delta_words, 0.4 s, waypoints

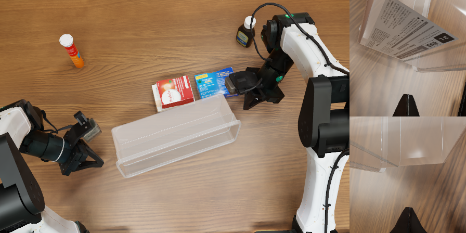R 188 857 324, -36 84 -41, -32 30 90, 0. L -196 853 176, 71 69 -12, 44 -57 -69, 0. Camera 923, 0 94 33, 100 0 0

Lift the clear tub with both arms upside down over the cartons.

R left 17 up 3 away 2 ccw 1 tipleft 3 L right 20 up 3 away 29 tipaway 4 cw 7 tipright 9
